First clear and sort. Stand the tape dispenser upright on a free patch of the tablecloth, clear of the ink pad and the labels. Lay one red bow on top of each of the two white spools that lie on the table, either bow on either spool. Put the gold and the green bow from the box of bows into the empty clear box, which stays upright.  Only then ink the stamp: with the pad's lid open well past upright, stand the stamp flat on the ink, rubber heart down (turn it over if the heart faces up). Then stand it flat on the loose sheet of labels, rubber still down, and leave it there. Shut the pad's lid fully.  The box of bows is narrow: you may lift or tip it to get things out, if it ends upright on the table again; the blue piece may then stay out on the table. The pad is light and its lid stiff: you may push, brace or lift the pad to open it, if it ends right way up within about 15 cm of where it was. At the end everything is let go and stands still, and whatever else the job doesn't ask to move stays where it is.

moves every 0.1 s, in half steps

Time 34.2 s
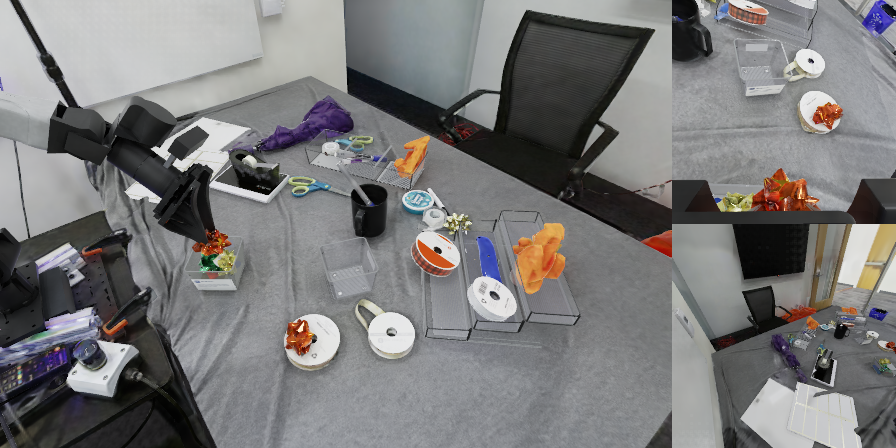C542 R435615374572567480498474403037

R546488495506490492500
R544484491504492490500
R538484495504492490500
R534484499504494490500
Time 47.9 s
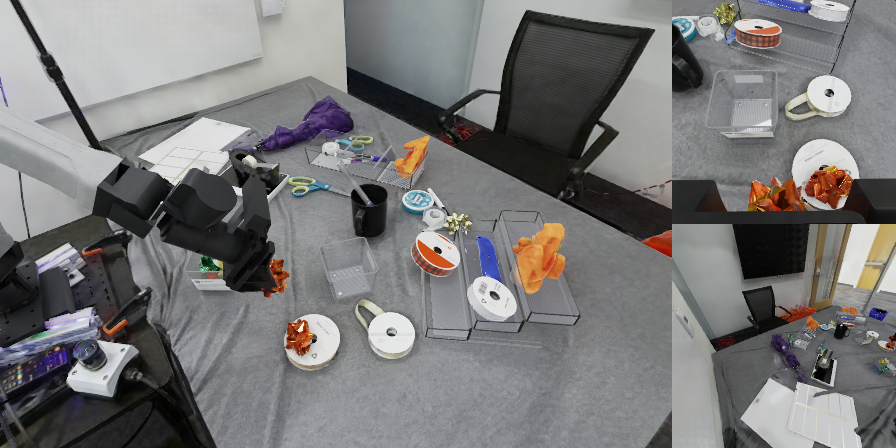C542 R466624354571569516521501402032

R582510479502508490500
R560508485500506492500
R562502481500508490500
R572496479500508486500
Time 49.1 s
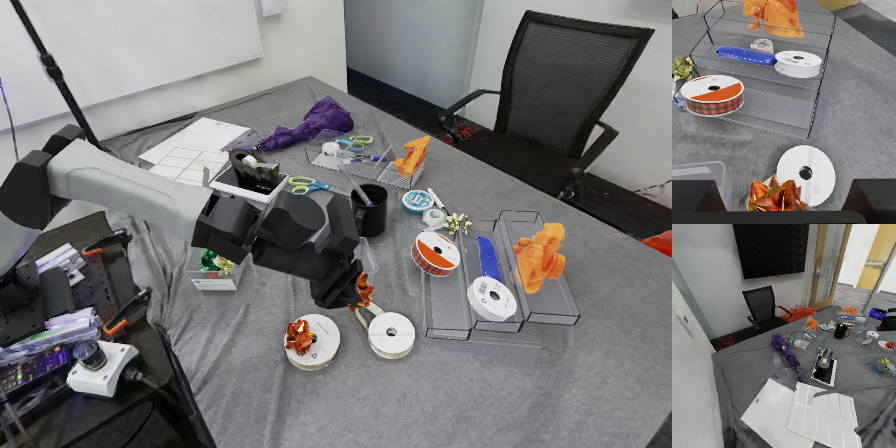C542 R503630349581557511513500401032

R577530465502512492500
R559550471502510498500
R534556477502508504500
R518560482502506508500
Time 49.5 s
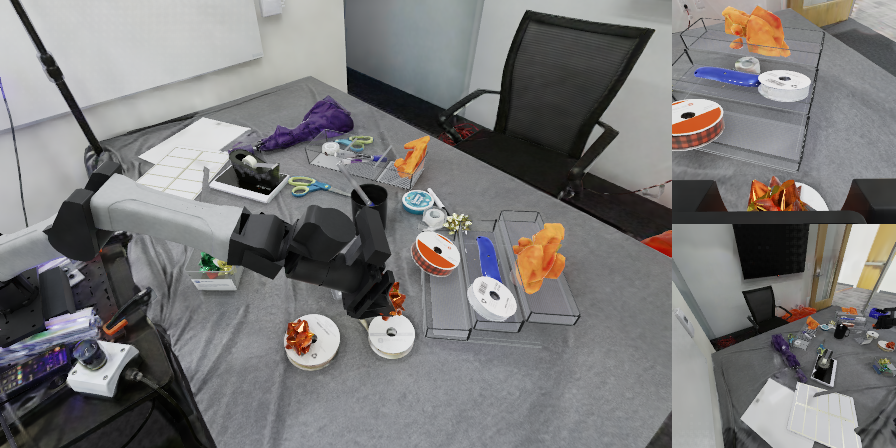C542 R515635347584553508510500400032

R508554486500504508500
R508542488
R508536488
R504526490
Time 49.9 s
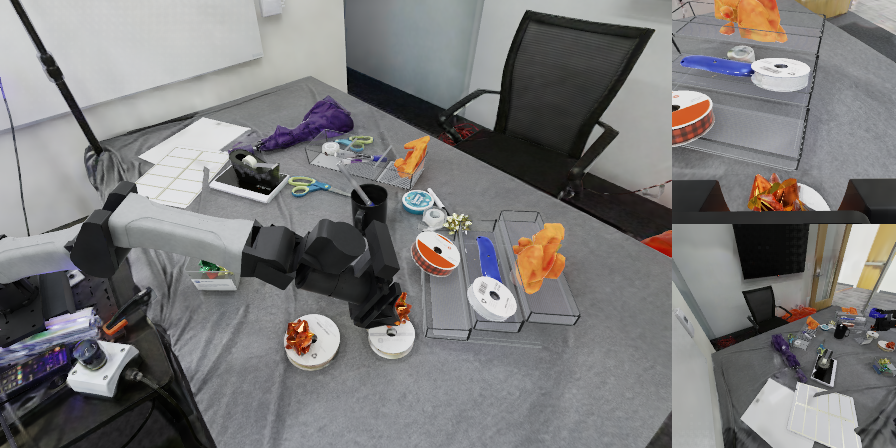C542 R517640346584554507509500400029

R498524492500502504507
R496526492500502504507
R498526492
R500530492500502502507
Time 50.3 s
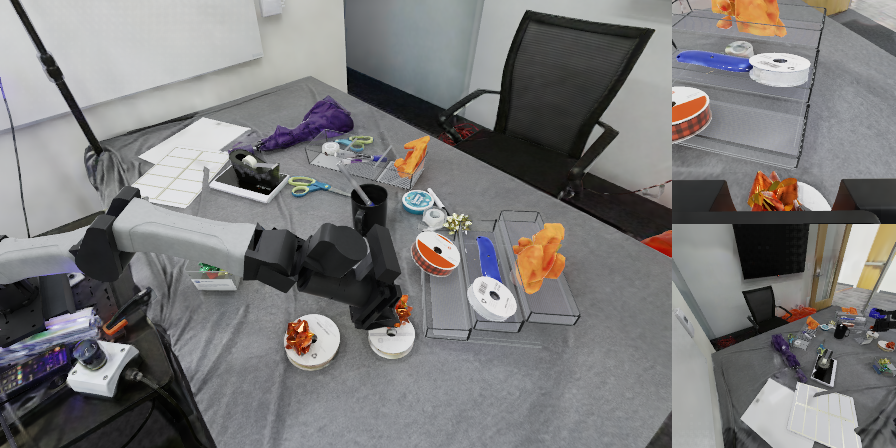C542 R517642346583555507508500400026

R500532492
R502526492
R502516492
R504506492
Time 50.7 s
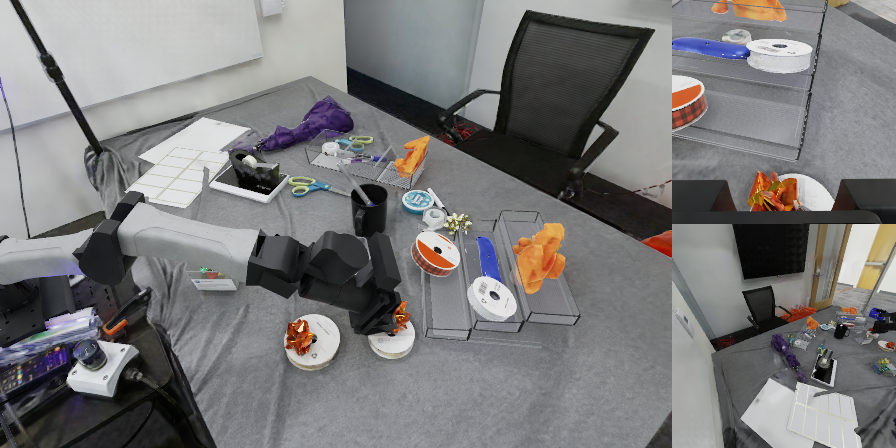C542 R516646346582557507508501400025

R506502492
R506502492
R506502492
R504502494
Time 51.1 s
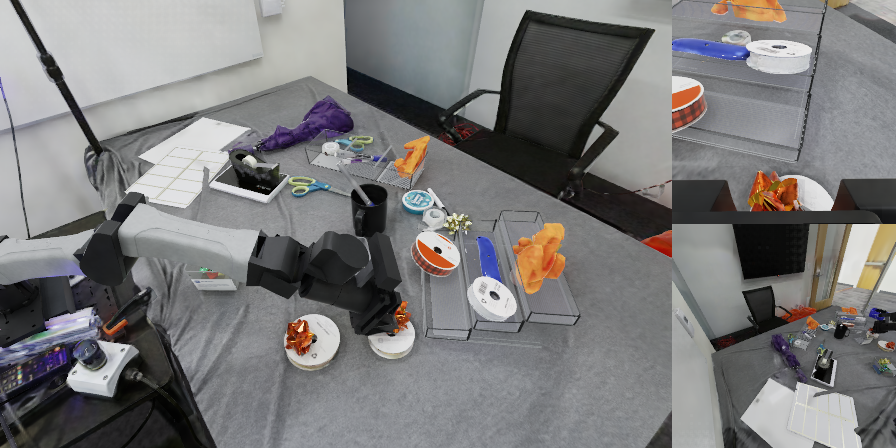C542 R516646346582556507508501400025

R502502494
R504498494
R502498494
R500500494
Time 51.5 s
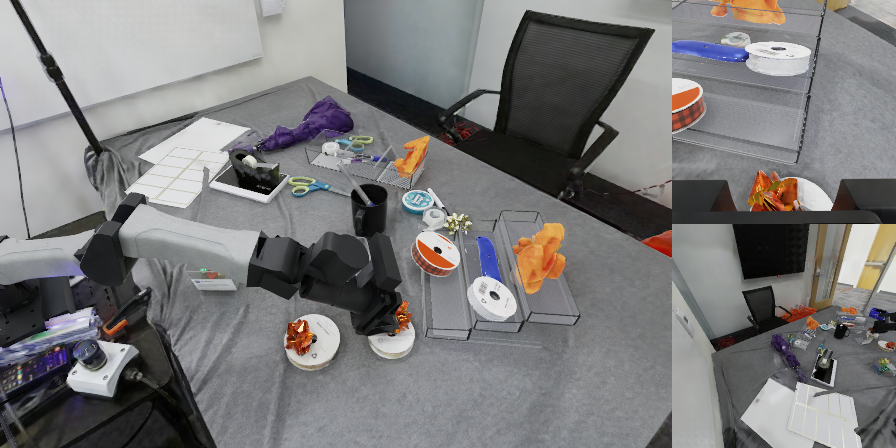C542 R517646346583555507508500400025

R500502496
R498504496
R496504498
R498504498
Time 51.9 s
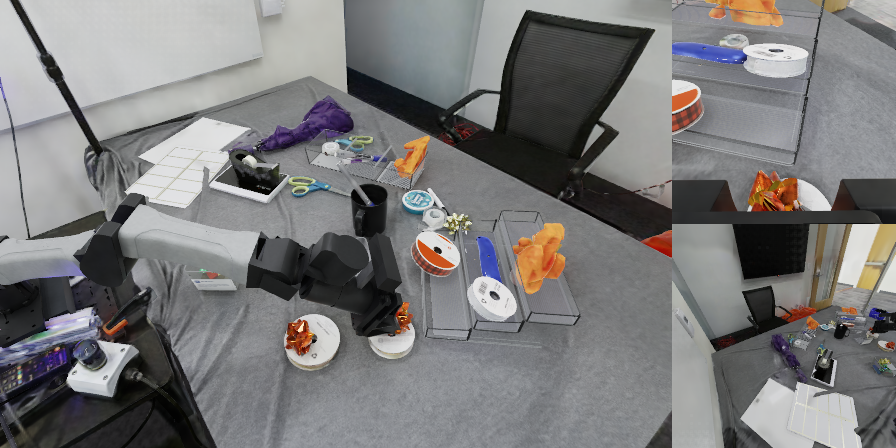C542 R517646345583555507508500400025

R498504500
hold
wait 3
R492496498
R486488496
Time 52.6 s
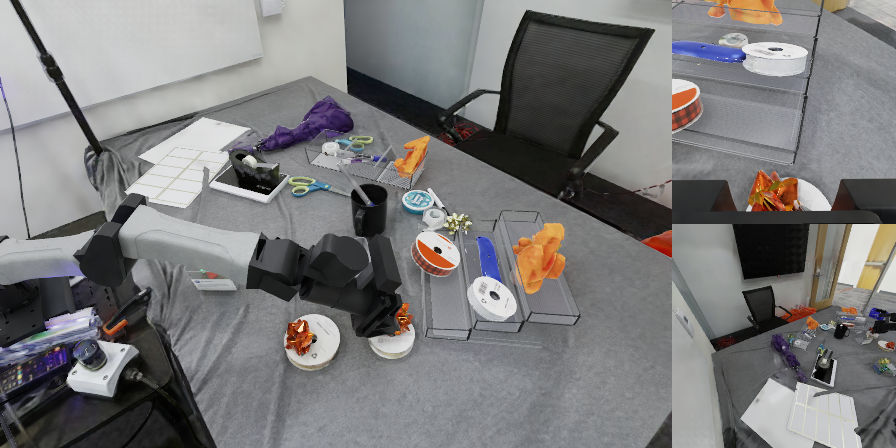C542 R517647345583555507508500400025

R480486492
R478480488
R476480484
R478480482
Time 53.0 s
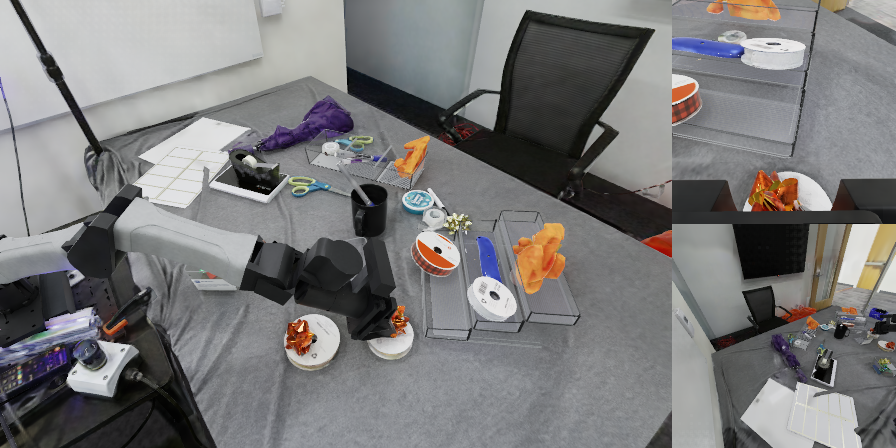C542 R515647344584554507507501400025

R482478484
R484486486
R486492488
R486492488
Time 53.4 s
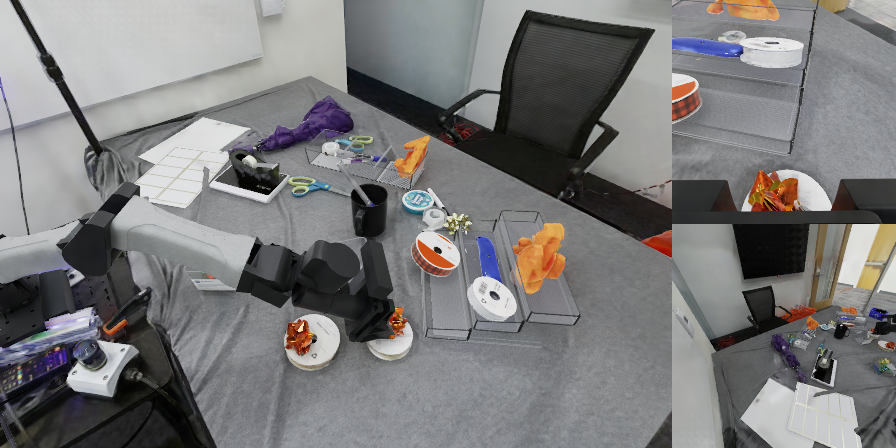C542 R514647344584554507508501400025

R486490488
R486490490
R486490488
R486490488
R486490488
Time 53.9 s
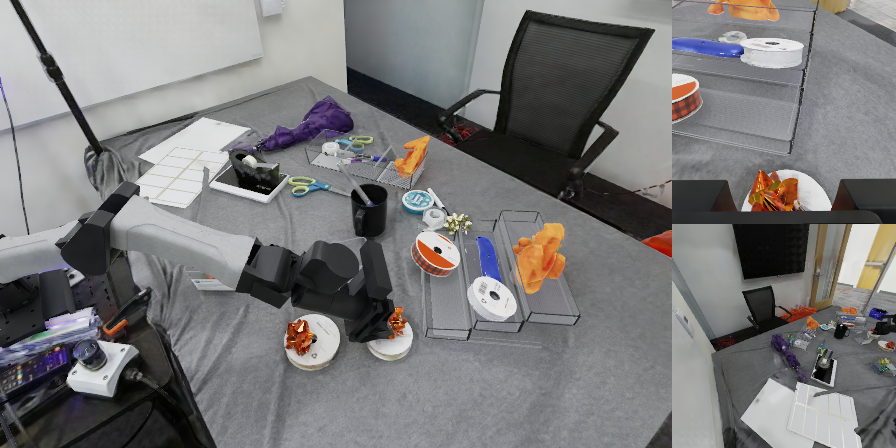C542 R514647343584554507508501400025

R486492490
R490490492
R494492498
R498492502
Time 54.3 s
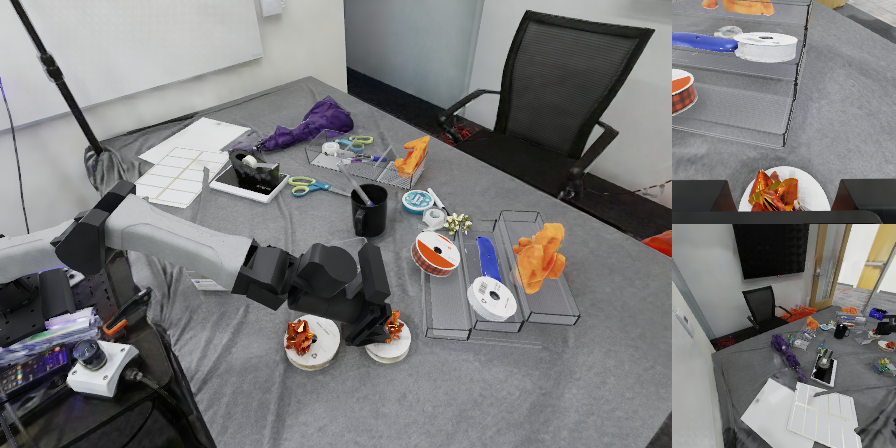C542 R513647342583556507507501400025

R502492504
R502492504
R504492504
R504492504
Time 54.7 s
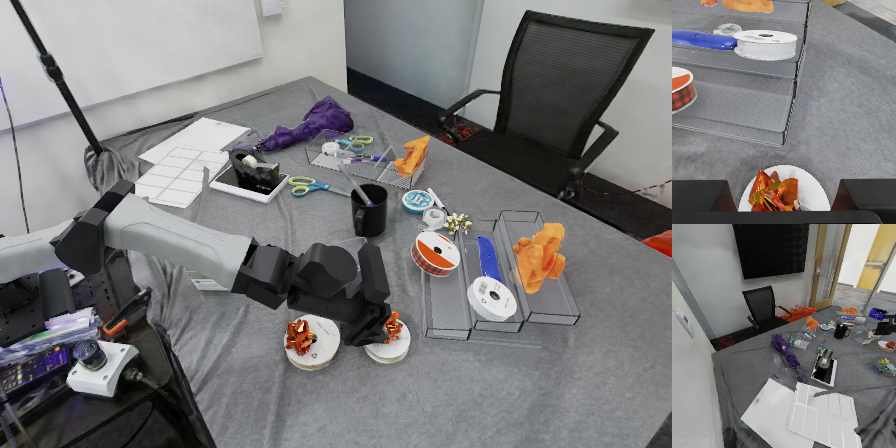C542 R512647341582556507507501400025

R506492504
R506492504
R506492504
R506492504
R506492504500498498540
R504492504500498498540
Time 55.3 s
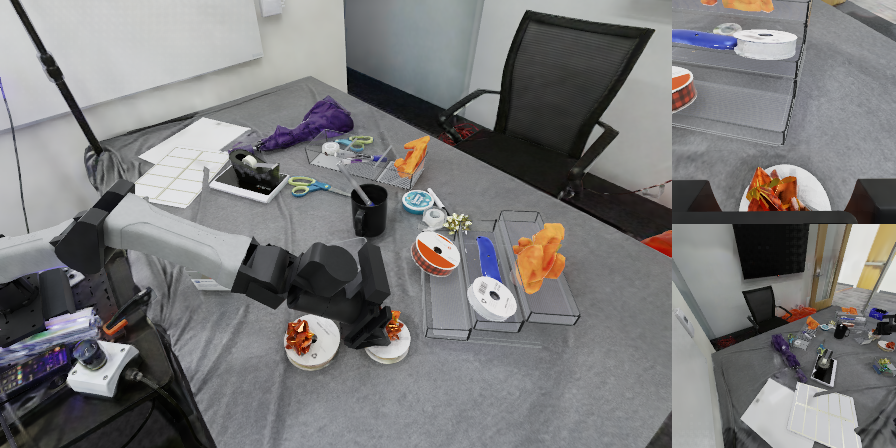C542 R512647341582557507507501400047

R506492504500498496536
R508492504500498496515
R508492502
R508492502
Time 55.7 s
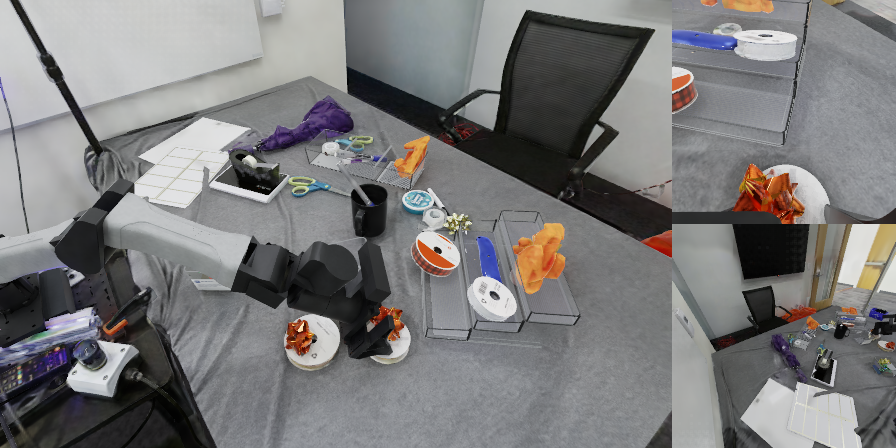C542 R512646341582557507507501400072

R506496502
hold
R502480500
R502456500
R488424500
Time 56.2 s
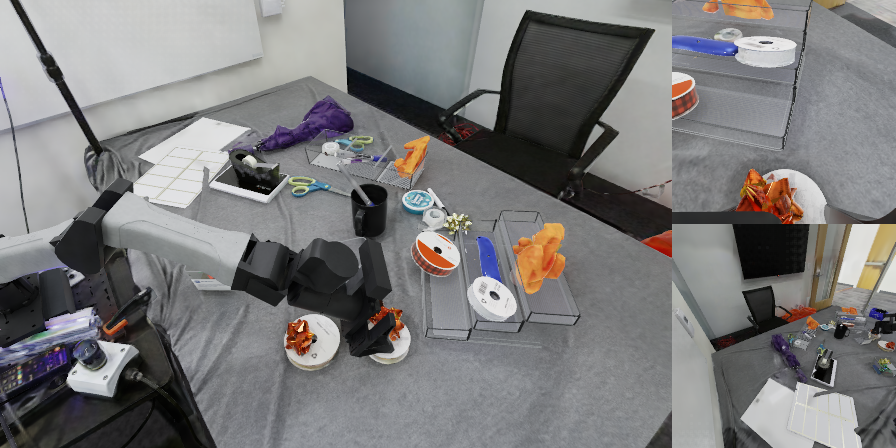C542 R513644341582556506507501400072

R472396498
R446380497500500502500
R428376495500502504500
R416408491500502512500
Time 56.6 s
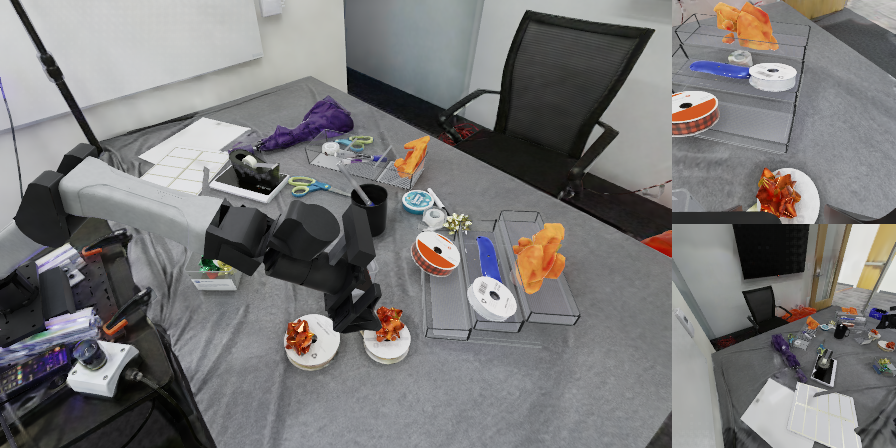C542 R506626342583556506507500400072

R406448486500504520500
R398488482502506528500
R414522485501506530500
R410526488501506532500
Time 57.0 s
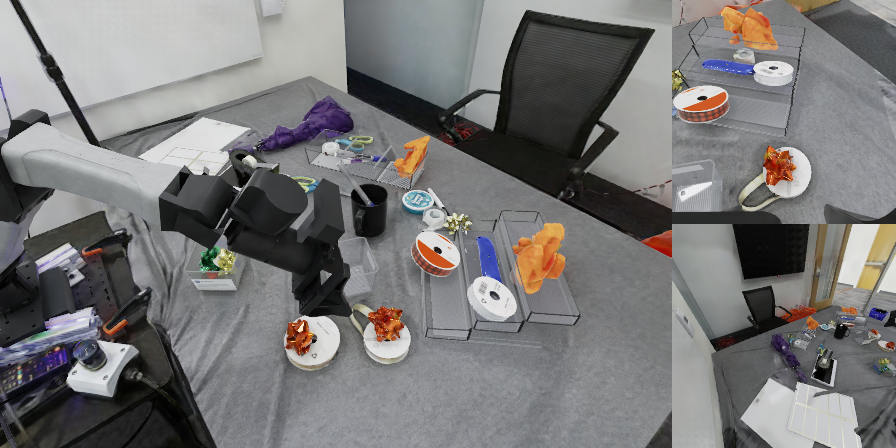C542 R495618341579561505506501400072

R406514492501506530500
R390500494501506532500
R416488493500504522500
R422486501500504520500
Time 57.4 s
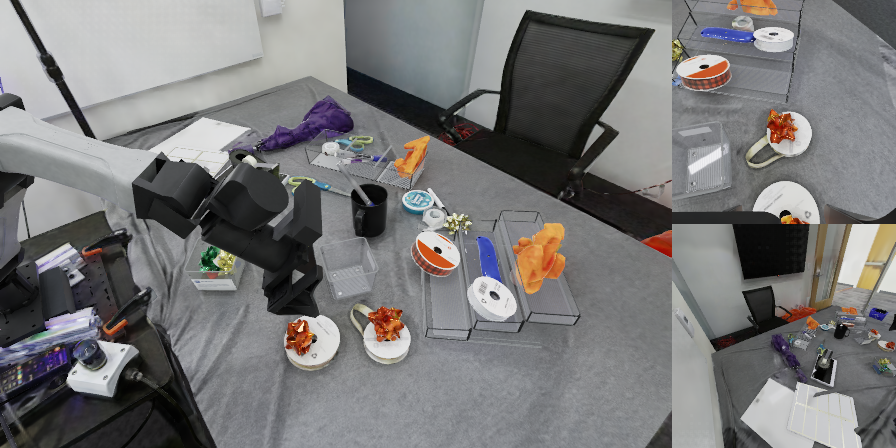C542 R483616342571570505505502400072

R416500513500506522500
R398516526500506528500
R416520525500506526500
R425520537502506522500
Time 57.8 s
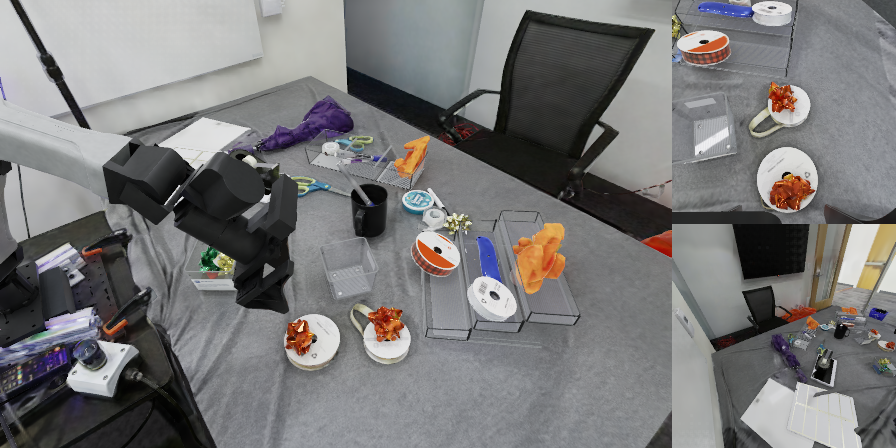C542 R472616343565576502502501400072

R431520551502506520500
R417526563502506522500
R433522549502506518500
R435518547502506518495
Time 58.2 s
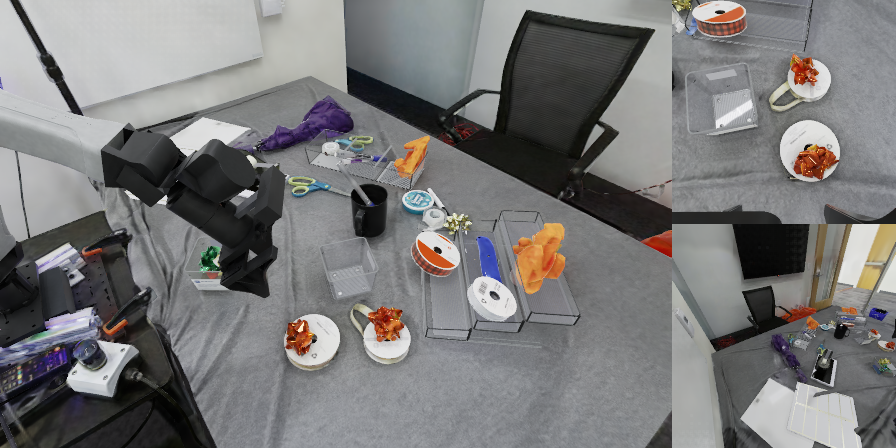C542 R463618353559581503503501400071

R435518547502508518495
R423522553502510520500
R433522537500510518500
R433522545500508518500
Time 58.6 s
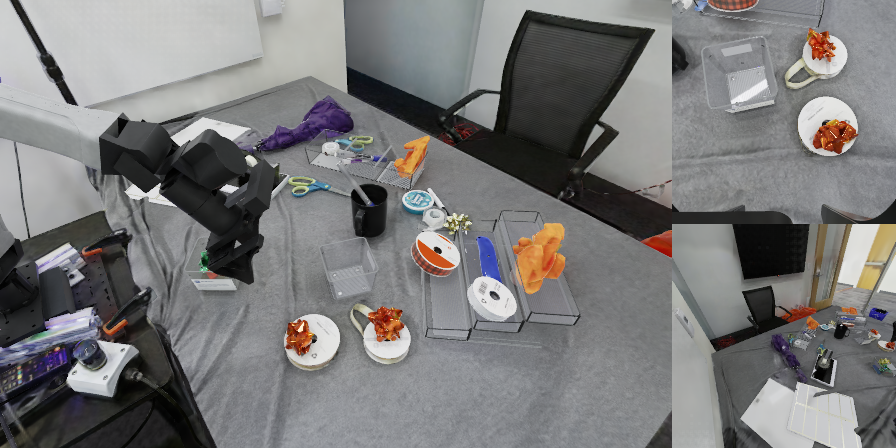C542 R455619361553584502501501400067

R431522547500508518500
R419524555500510522500
R433520541500510518500
R433520545502510518500
